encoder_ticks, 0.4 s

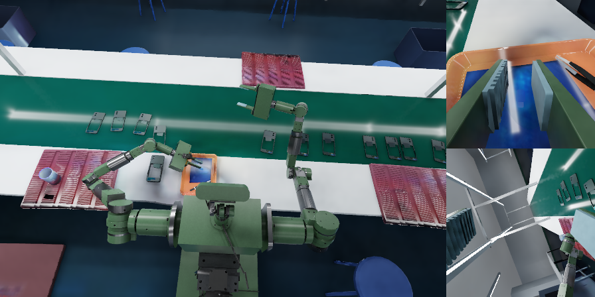R joints 155 -88 -90 -78 73 82 76, 599 -63 385, 34 94 -8, -35 5 -93, 86. L joints -124 -49 144 -116 -97 55 52, 382 135 58, -15 -87 -47, -99 17 0, 21. Camera -193 2 1247, 50 1 -87, 5 -100 2
3816,1043,1020,1160,2876,2980,2914,86,639,1491,3686,725,944,2679,2644,21

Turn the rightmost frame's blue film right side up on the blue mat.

3815,1041,1018,1159,2873,2979,2914,86,651,1483,3675,727,953,2689,2645,22
